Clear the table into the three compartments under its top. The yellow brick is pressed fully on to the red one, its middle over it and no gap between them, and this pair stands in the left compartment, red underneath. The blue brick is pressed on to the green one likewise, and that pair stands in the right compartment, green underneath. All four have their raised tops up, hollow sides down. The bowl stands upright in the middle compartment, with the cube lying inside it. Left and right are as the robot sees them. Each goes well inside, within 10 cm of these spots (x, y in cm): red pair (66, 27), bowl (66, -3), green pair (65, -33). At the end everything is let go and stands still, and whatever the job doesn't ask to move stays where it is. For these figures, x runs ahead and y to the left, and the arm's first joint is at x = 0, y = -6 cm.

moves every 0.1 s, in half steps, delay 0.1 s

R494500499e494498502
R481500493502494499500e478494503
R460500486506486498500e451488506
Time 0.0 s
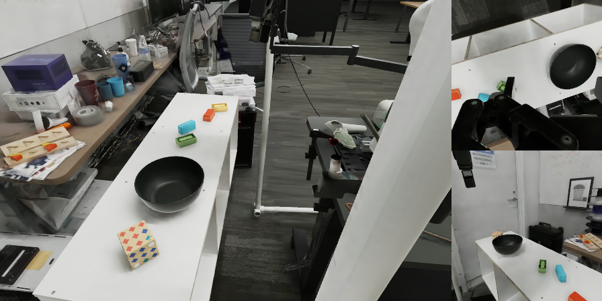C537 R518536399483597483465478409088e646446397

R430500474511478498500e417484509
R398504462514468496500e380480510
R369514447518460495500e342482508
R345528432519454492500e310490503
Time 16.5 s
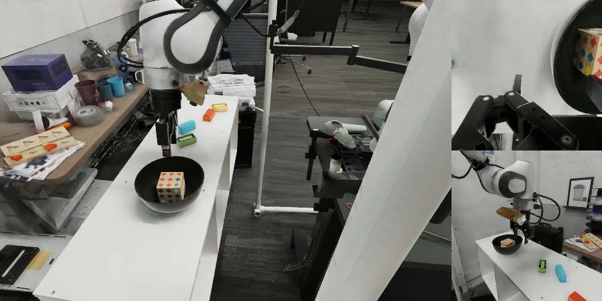C537 R462601388497598483500483402073e563472402

R526522492487498494500
R523530480489498495500
R517522479492500496500
R513520480493500497500
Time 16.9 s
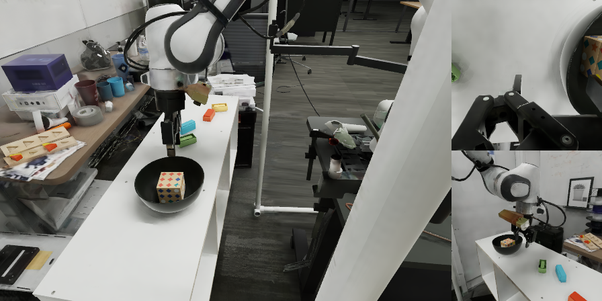C537 R464605390499598479501479402073e563473405

R508516483494500499500
R503516483493502500500
R502518484494502502500
R503514486
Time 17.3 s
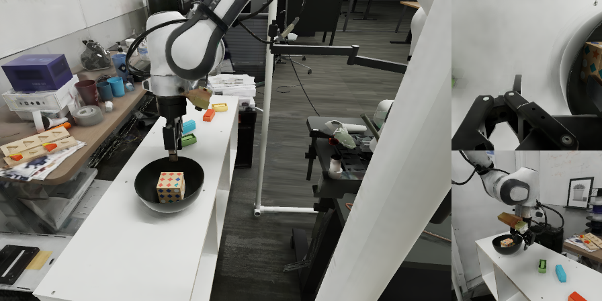C537 R465608389500598478501478402073e562474405

R503512486
R503512486
R503510486
R503510486
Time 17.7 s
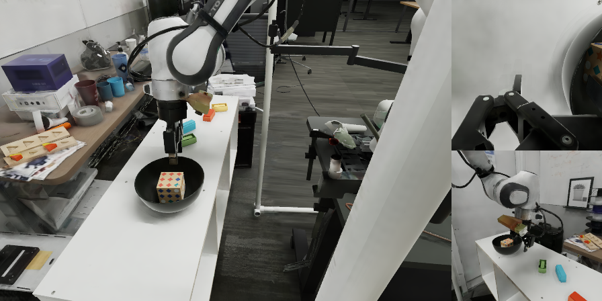C537 R465610389500598478500478402073e561476405

R503506486
R503502486
R501500487
R501498487
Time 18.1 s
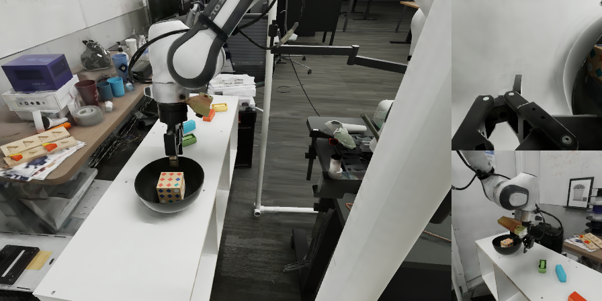C537 R465612388500598478500478402073e560476405

R501498490
R502498496
hold
R504500502
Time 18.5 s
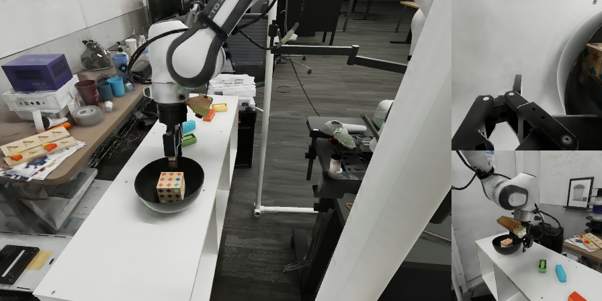C537 R465611386499597476500476403073e560476406

R504500502
R504500499
R503500498
hold
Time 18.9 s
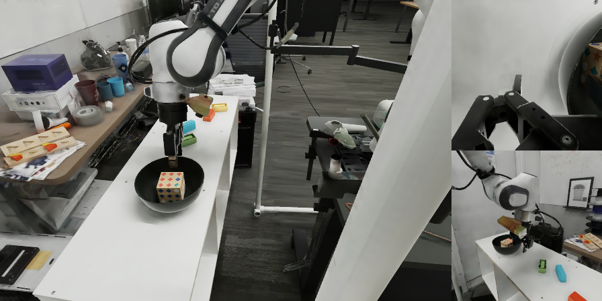C537 R465611387499597476500476403073e560476406

hold
hold
hold
R501498502502500499460
R501498502502500499460
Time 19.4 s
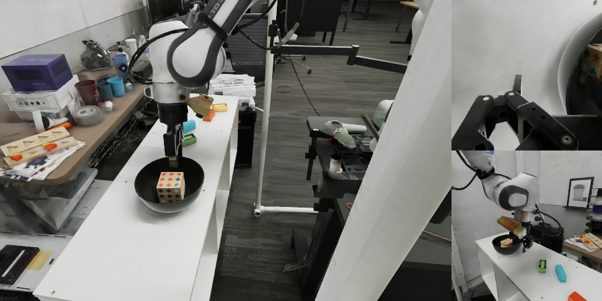C537 R465611387499597476500476403072e560476406

R501498502502500499460
R501498502502500499460
R501498502502500499460
R501498502502500499460
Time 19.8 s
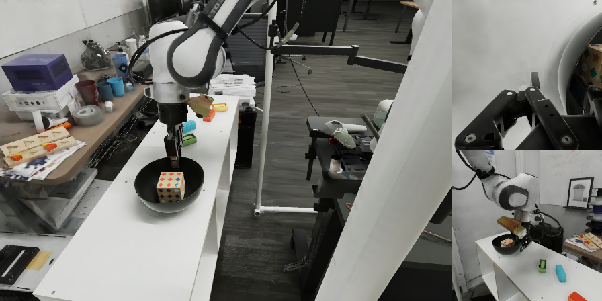C537 R465611387499597476500476403035e560476406

R502498499502500499470
R501498497502500499480
R502498496502500499491
R502498496502500499495
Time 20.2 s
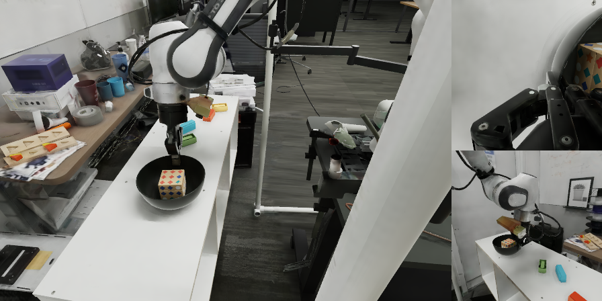C537 R465611386499597476500476403005e560476406

R501498494502500499495
R502498492502500499495
R501498490
R501498490
R522486490502504499495
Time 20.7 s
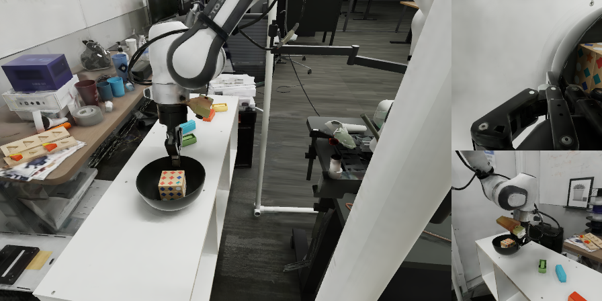C537 R465611385499597476501476403005e560476406

R542472491502508499495
R568458491503510498495
R584442490503512501495
R597438487503516501495
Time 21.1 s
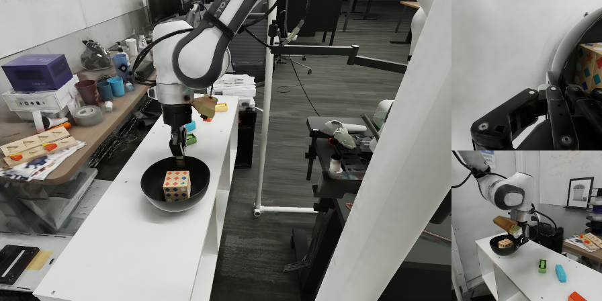C537 R470610384500597476499476403005e563473405

R604440487504518502495
R583452488504516502495
R588464488504516502495
R590476488504518502495
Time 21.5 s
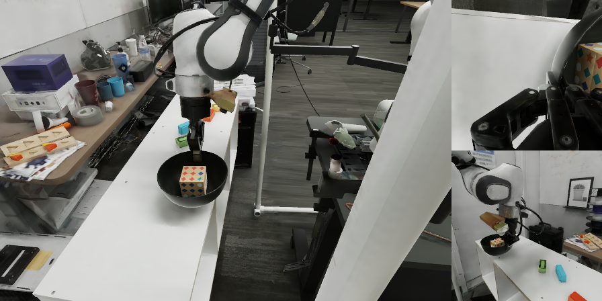C537 R482605383499598478494478403005e571464403

R583482488501518502495
R589488487504520502495
R592492487504522502495
R594494486504522502495
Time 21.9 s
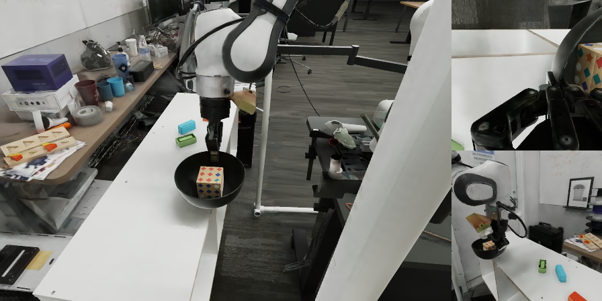C537 R494605382498598480486480403005e578459401

R598496485504522502495
R598496485504522502495
R594494486504522502495
R593498489505524504495
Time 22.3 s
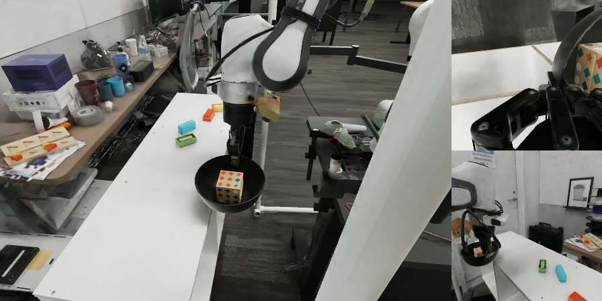C537 R508608381498598483477482404005e583455399

R593502492505524504495
R579500493505520504495
R577510497504520502495
R575516501504522502495
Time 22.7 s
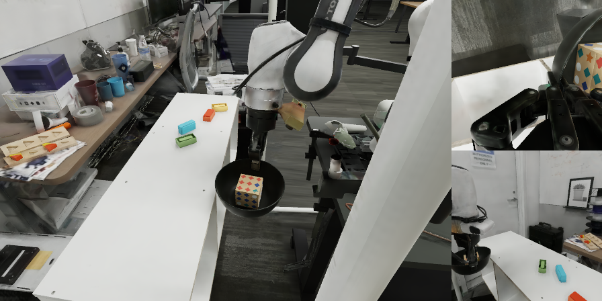C537 R522611380496599485468485406005e587453397

R552510502502518503495
R548520507504518502495
R543528515504518502495
R537546523504520502495
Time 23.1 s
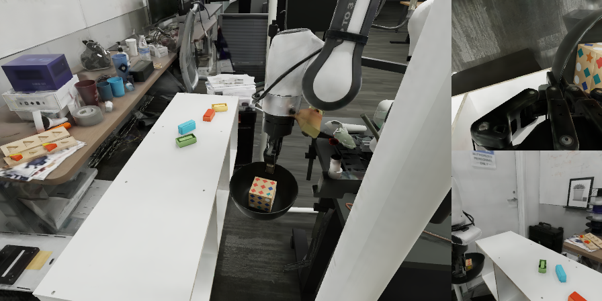C537 R532614382496599488461487409005e587453397

R534562530504520499495
R521576539504518499495
R507586543502518499495
R493592543500520500495
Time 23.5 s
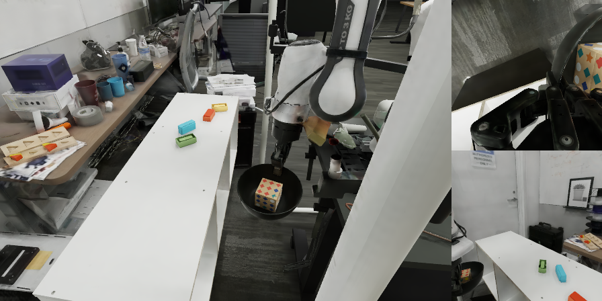C537 R538622387495600492453490412005e581457399

R480596542498522501495
R472576526497516502495
R464578521495516503495
R457580521495518503495
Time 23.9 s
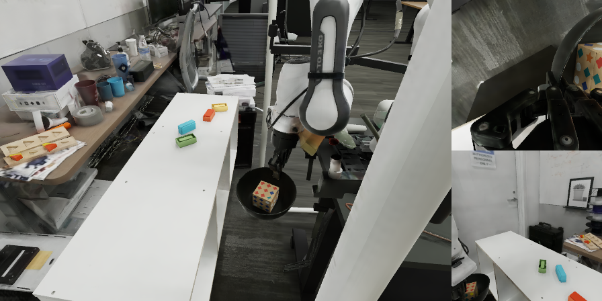C537 R540633395496600494444492418005e569466406

R459564515496514505495
R454572518494520506495
R449578521494524506495
R453568516493522507495
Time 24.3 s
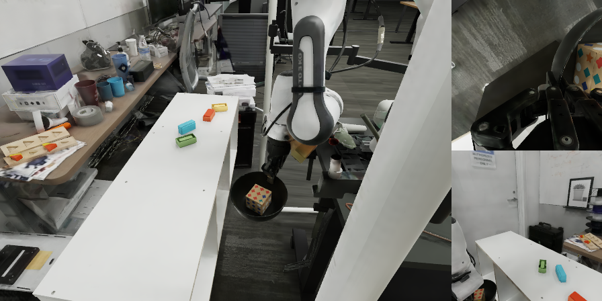C537 R537642399495600494437492423005e562476412

R447574518493528507495
R441580520491534508495
R446566512491528508495
R440570511492532510495
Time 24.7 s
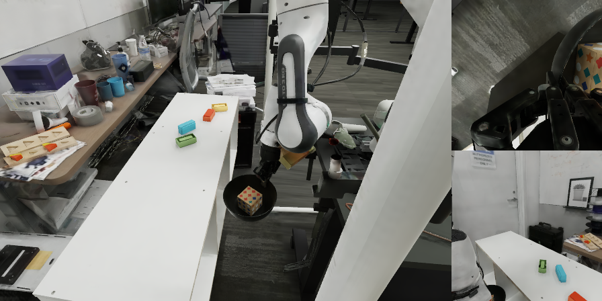C537 R532651404493600493428490431005e557486418

R438572512491534511495
R431578512492538513495
R426582515492540513495
R423584517491542515495
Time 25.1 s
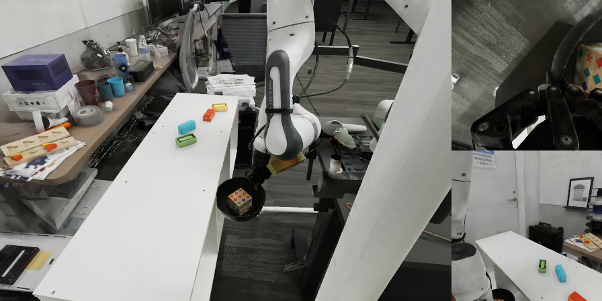C537 R527660408489599493419487443005e554496425

R419584515491542515495
R413580514490540518495
R410576512490540518495
R404570511490538521495
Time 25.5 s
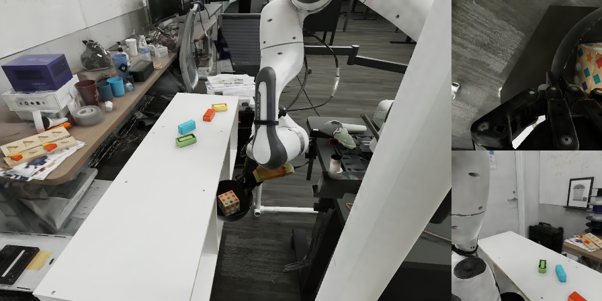C537 R519670411483598494410482459005e552509430

R401564510491536523495
R403554506491530523495e504592521
R410546505493528522495e504582514
R420536502493524519495
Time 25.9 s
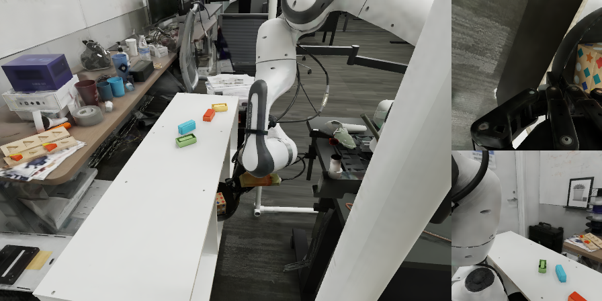C537 R508678413475597494407474473005e552521434

R430528503497520517495
R433524501497516517495
R436520497497516517495
R449516495494512513495
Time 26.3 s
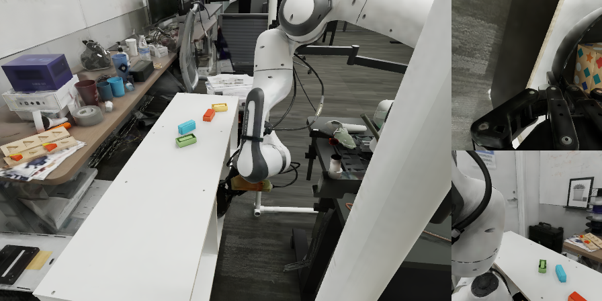C537 R501682415470595495407469481005e552528434

R453514495496510512495
R457514497496510512495e501532497
R457514497496510512495
R461514499498510511495
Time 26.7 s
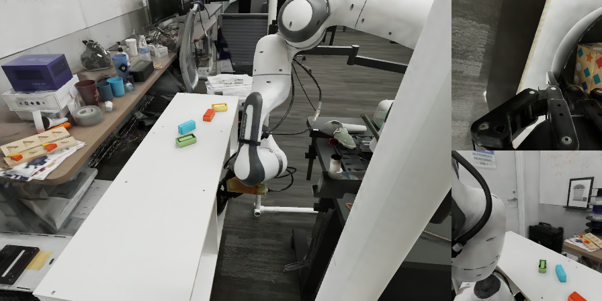C537 R497684414466594495407466484005e552531434

R469514501498508508495
R472514502500506507495
R473516499500506507495
R473516499500504507495
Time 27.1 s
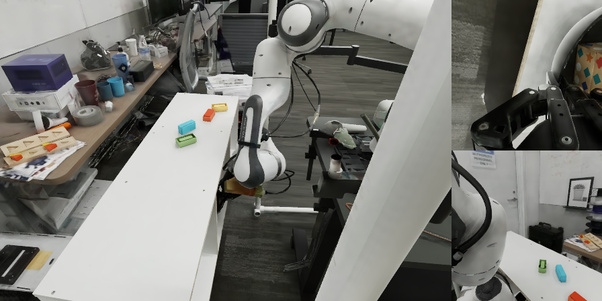C537 R495686415465593495407464487005e552534434

R474516498500504507495
R476512497500504507495
R479510497500504507495e495516484
R479506497500504507495e495512484
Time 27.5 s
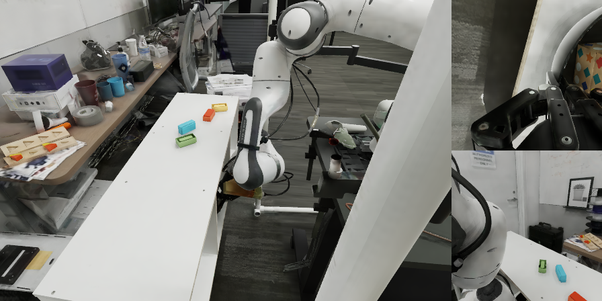C537 R494688415464593495408464488005e552535433

R480504499502504506495
R483504499
R484504498
R486502500
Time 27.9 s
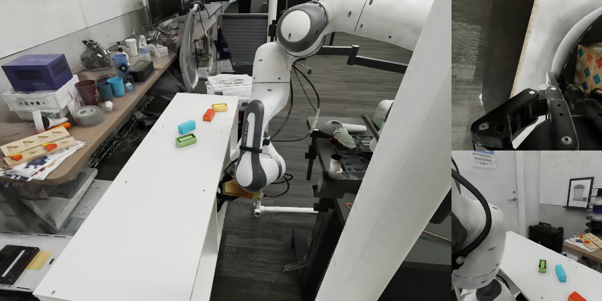C537 R493688414463593496408463488005e552536432

R490502499
R496502501
hold
hold
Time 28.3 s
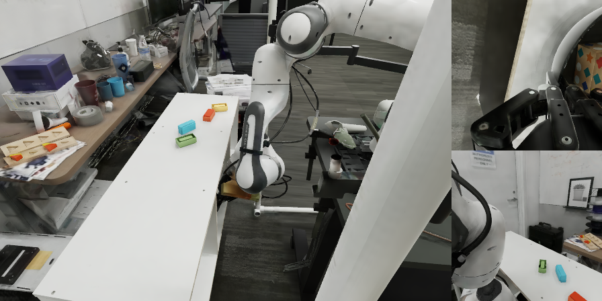C537 R491688414462592496408461489005e551537431

hold
hold
hold
R501500502499500498540
R501500502499500498540
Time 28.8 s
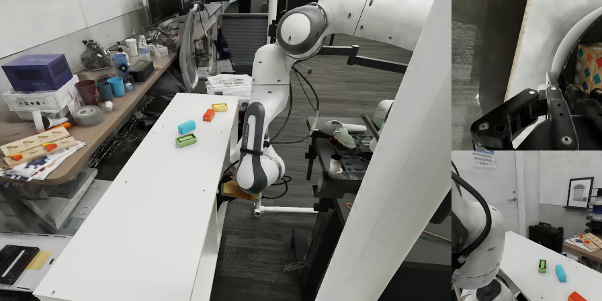C537 R491688414461592496409461489005e551537431

R503500501499500498540
R506502498499498498540
R508502497499498498540
R508502497499498498540
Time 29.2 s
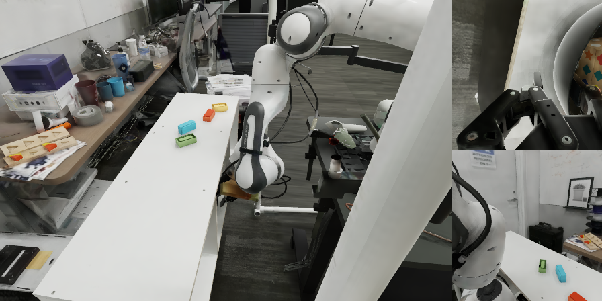C537 R491688415461592497409461489040e551537431

R511484498499498498540
R513468498499500498533
R522446497499498498524e496440505
R531426499500496500514e497420509
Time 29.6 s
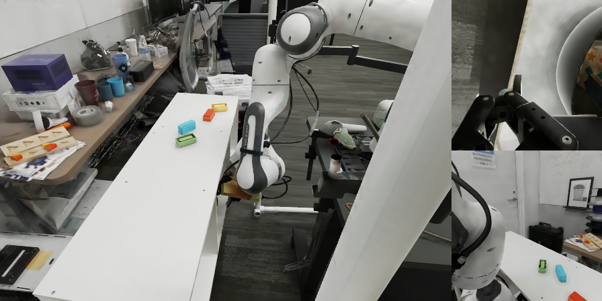C537 R492688414461592497409461489079e551536431

R554430495502484496500
R578442492504474492500
R592452490505462489500
R594458490506454487500
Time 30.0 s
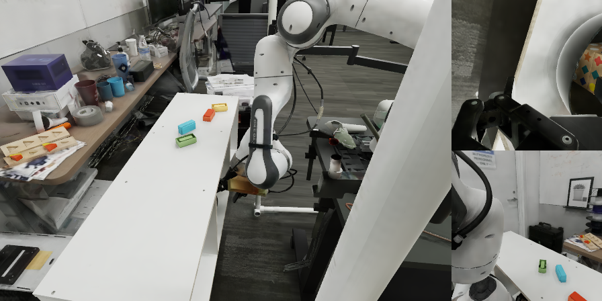C537 R497682413463593494409462482088e551529432

R580448498505446485500
R567438504503444483500
R558426507504442481500
R553418511503442479500
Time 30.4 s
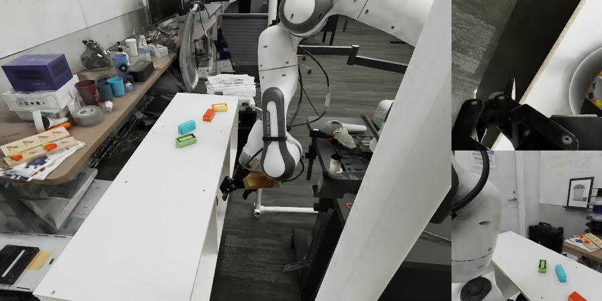C537 R508679412470595489414468460088e552521433

R553414511505440478500
R554414510506440480500
R557416510506440480500
R559418509508440480500
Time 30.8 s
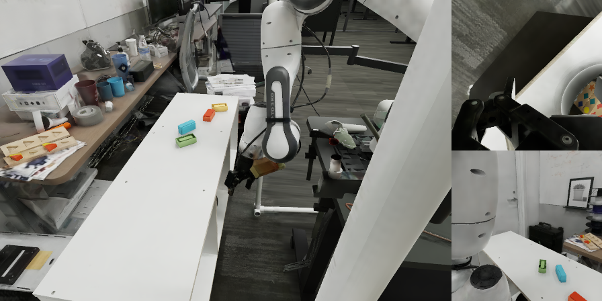C537 R513670414482597484426476437088e554508434

R556418509508440480500
R553418508510440482500
R546418508511440483500
R542418509511438483500
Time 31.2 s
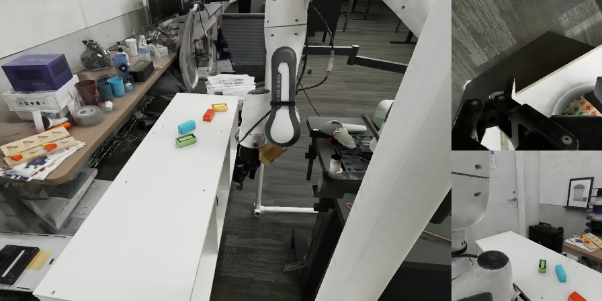C537 R519662415494599484445483418088e557496432

R533416507510438482500
R526416507508440483500
R517414508506440484500
R510414508505440482500
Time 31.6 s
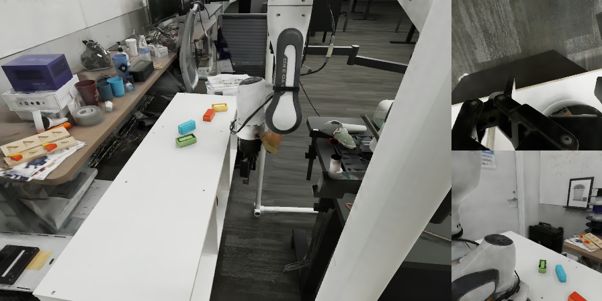C537 R522653416505599487469490406088e560486428

R506414506505440482500
R500414500505440482500
R493416500505440482500
R490418499505440482500
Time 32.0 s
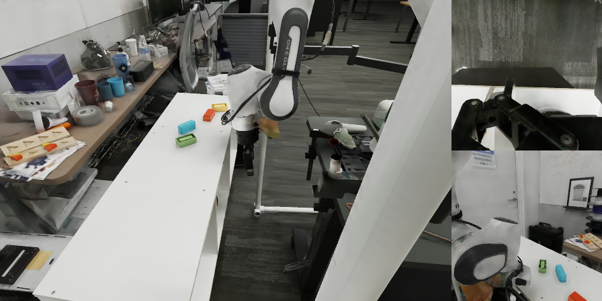C537 R522643417516598493495494400088e564477425

R487418502505440482500
R487420502506440484500
R487420502508440483500
R487420502509440485500
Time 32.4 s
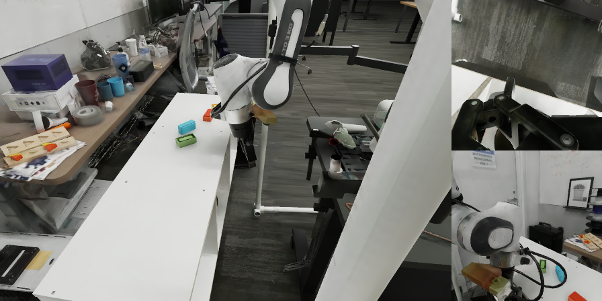C537 R521634418525597502522496403088e568472421

R486418500509440485500
R486418500510438486500
R484420501512438485500
R482422502513440487500
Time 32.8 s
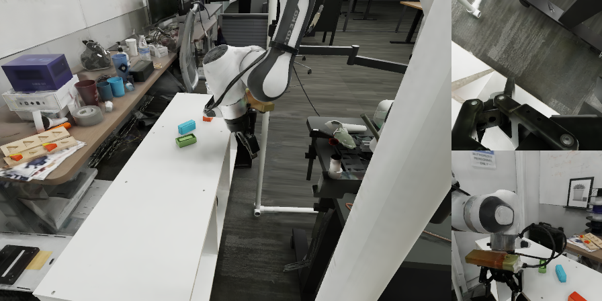C537 R519625418529595514548498412088e570467416

R476428504513440487500
R469434504514440486500
R460444505514440486500
R453450505514440486500
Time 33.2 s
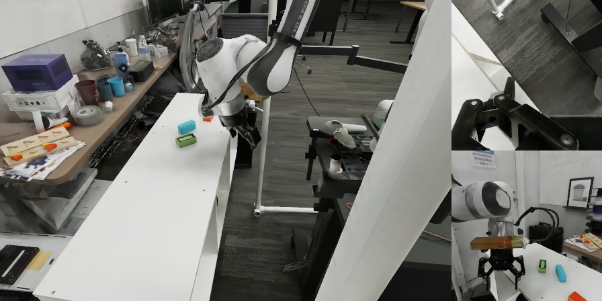C537 R515616419528592529571501429088e572464412

R445460503517442486500
R438468505517442486500
R430476506517442486500
R424486505517442486500
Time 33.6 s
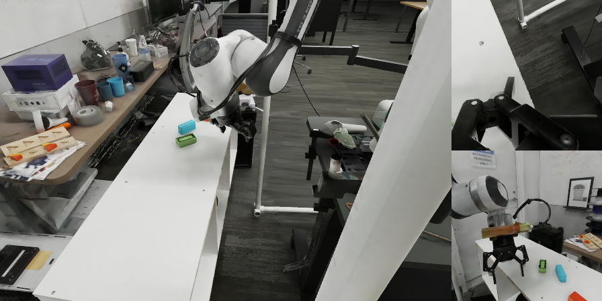C537 R508611421522587544588502452088e571465408

R420494505520442487500
R418498506521444488500
R416498507521444488500
R416498507522444490500
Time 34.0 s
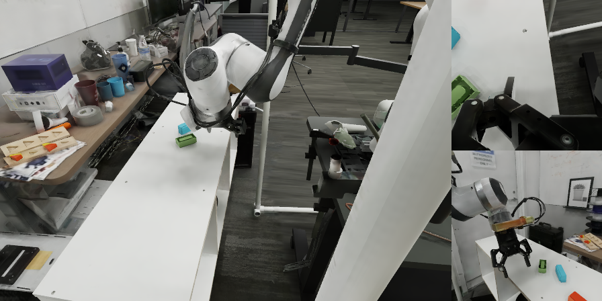C537 R497610422510582557598503478088e568467406

R415496508522444493500
R416494507523444495500
R420494505521448496500
R423496503519450497500
